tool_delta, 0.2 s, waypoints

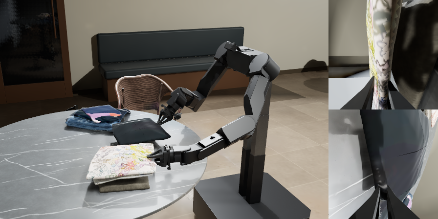R -26 734 1793, -65 69 -32, -62 -73 -30, 9. L -66 746 1408, -99 5 -10, 5 100 0, 18. Base. Camera 837, 0 34 94, 100 0 0

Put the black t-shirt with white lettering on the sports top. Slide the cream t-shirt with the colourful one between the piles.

R497503495501502498491 L502501500500500500482 B500500500
